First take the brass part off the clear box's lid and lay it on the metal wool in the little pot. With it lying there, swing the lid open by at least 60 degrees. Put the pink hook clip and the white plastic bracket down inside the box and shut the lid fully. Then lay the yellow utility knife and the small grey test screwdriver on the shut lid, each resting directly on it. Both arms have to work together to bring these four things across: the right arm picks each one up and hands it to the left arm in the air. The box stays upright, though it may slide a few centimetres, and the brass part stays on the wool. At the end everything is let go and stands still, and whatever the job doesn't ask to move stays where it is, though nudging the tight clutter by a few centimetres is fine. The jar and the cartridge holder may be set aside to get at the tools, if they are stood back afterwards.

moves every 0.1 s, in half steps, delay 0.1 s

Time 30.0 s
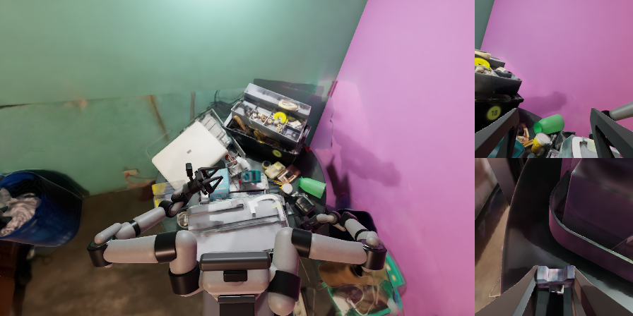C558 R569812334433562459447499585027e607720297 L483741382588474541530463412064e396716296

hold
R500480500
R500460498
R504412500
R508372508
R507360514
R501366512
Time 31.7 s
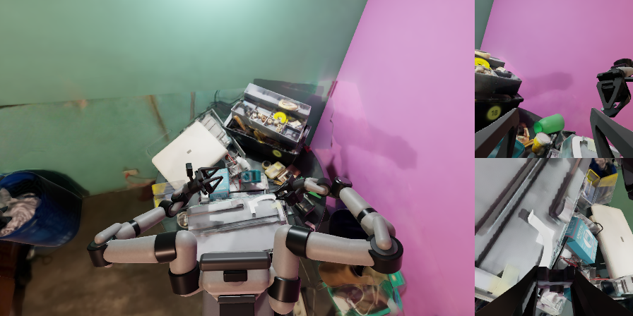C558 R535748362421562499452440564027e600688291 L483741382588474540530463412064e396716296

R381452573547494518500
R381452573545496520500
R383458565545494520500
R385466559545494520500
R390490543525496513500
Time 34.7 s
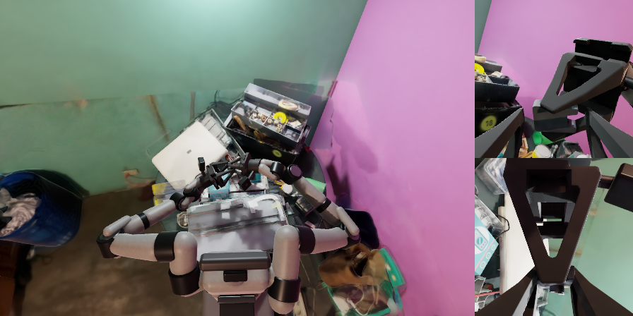C558 R491738387412542523463410523027e597738317 L495737387588475541531464412052e399721303

L500500500500500500489
L500500500500500500489
L500500498500500500489
L500500500500500500489
L500500500500500500489
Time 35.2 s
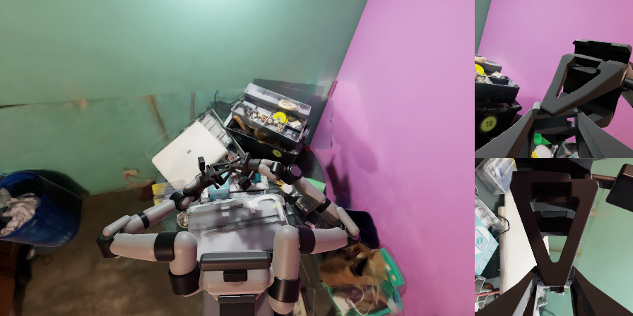C558 R491738387412542523463410523027e597738317 L495737387588475541531464412034e399721304

L500500500500500500494
L500500500500500500494
L500500500500500500494
L500500500500500500505
hold
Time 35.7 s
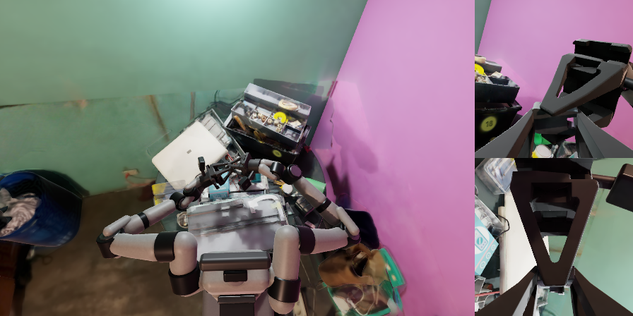C558 R491738387412542523463410523027e597738317 L495737387588475541531464412034e399721304

hold
R500500500500500498515
R500500500500500500515
R500500500500500500510
hold
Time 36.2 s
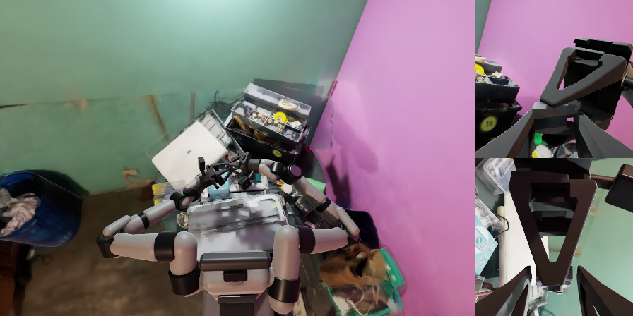C558 R491738387412542523463410523040e598737316 L495737387588475541531464412034e399720303

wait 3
R534488494 L463510484
R569474485 L425520471
R594492498484520493500 L395532479491504532500
R600526510466538489500 L390536491483508561500
R611546525459548482500 L382516501489510574500
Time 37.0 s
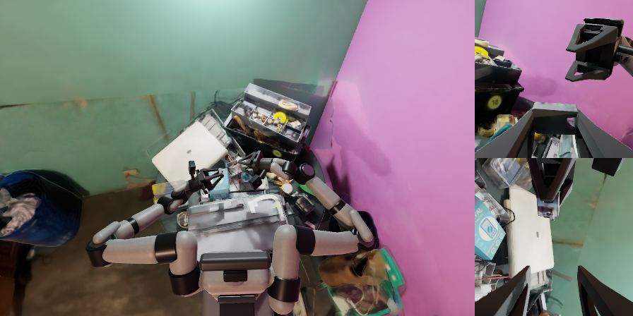C558 R505734387415544527464412532041e604724309 L482743382592490538532463413034e397711295

R615552529457552478500 L382510501491512574500
R617550531455554478500 L384520497487514573500
R613546529455554480500 L384518499487514573500
R611542525457554480500 L390518499487512571500
R609542519457554480500 L392522495487512571500
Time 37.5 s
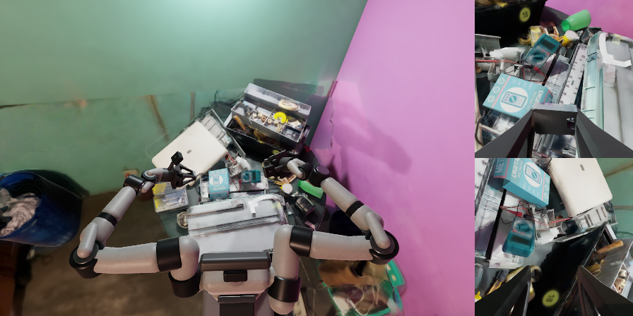C558 R534746395441571539478439577041e604698297 L452749381580555523541478412034e398695286

R600544500457554482500 L400530492485514569500
R593544488457554484500 L404536490485516569500
R584546468466542489500 L411544484485516569500
R576548453476530493500 L415550480485514569500
R579556433478530491500e465422466 L421556474483516569500
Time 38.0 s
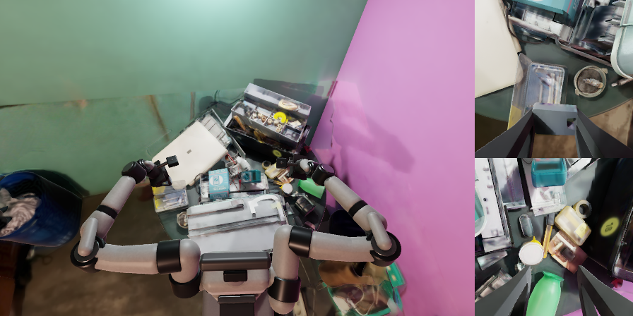C558 R559759392468590531511472595041e603693295 L423760378530595506540493409034e399694289

R572554421480530493500e461424466 L423564471481516567500
R566562405478530491500 L435570475485514559500
R565566395476532493500 L449572482488512550500
R558556400480530493500 L474588489493506526500
R562554403480532491500 L496606494496502506500
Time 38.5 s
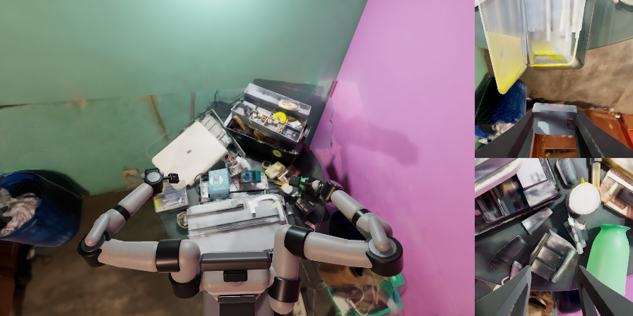C558 R576775370481596519536489593041e595678287 L405777372476597493531501405034e399699294

R554556408480530493500 L498588496
R550560414478530493500 L500562494
R527582443486518497500 L502526502
R505598472496506500500 L500508504
R492584490
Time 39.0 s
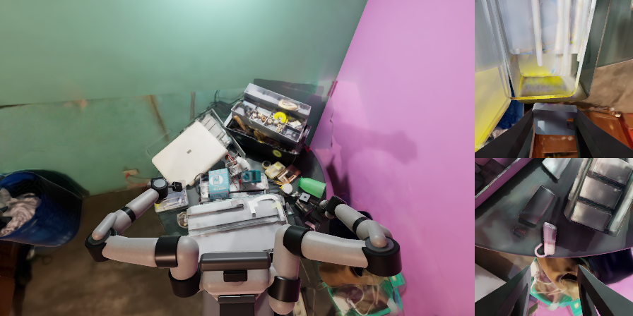C558 R588790352490599510555497584041e592676287 L405792371476597491530499405034e399706299

R490562494
R498530498
R502512498
hold
hold
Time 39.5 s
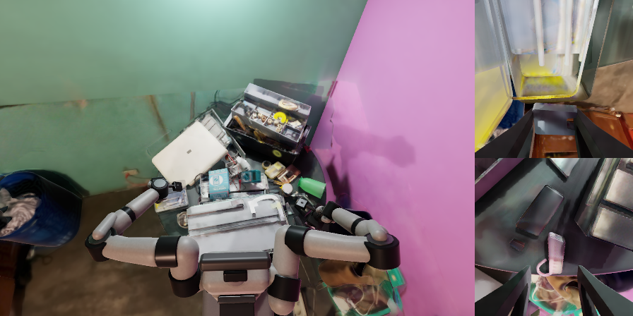C558 R586800351488599509555499584041e597684292 L405792371475597491530499405034e399707299

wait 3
R504520502501502514494 L500518502
R506538506503502526494 L502534506
R500548498499500518491 L504544504
R484548497498500508495 L504542504
R480542501 L498540502
R488536505 L496538500
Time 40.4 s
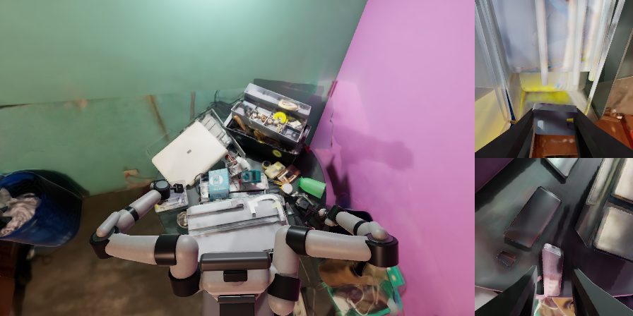C558 R586810352478597510556504583030e600690294 L404801372475596492531500405034e399711302

R494520504 L496536498
R496506502 L496532498
L496530498
L496530500
L500520500
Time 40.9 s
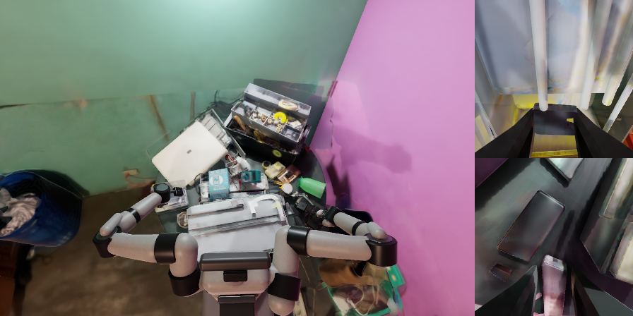C558 R585813352477597510556504583030e602695295 L402809372474596491532500405034e399716303

L502508500
L504500502
L504500502
L504500502
hold
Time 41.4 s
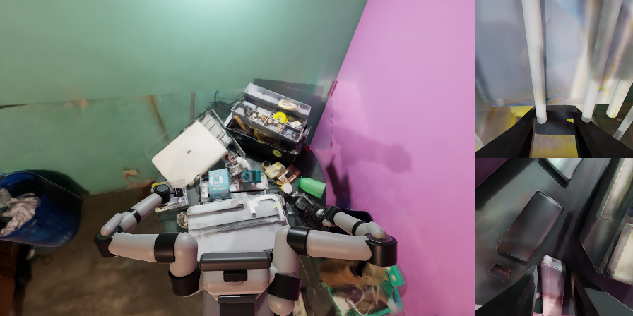C558 R585813352477597511556504583030e602695295 L402811371475596491531500405034e399717303

hold
hold
R500500500500500500494 L502500500500500500514
R500500500500500500494 L500500500500500500508
R500500500500500500489
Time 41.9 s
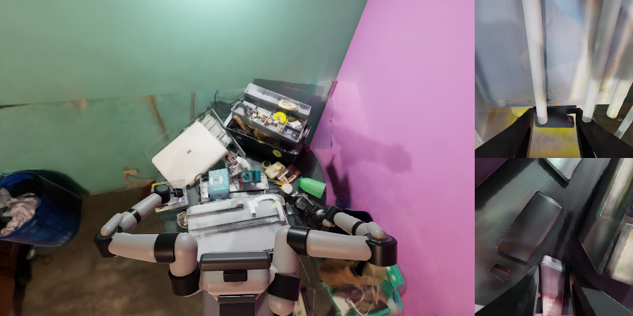C558 R585813352477597511556504583025e602695295 L402811372475596491531500405040e399717303

R500500500500500500489
R500500500500500500490
R500500500500500500490
R500500500500500500494
R500500498500500500494
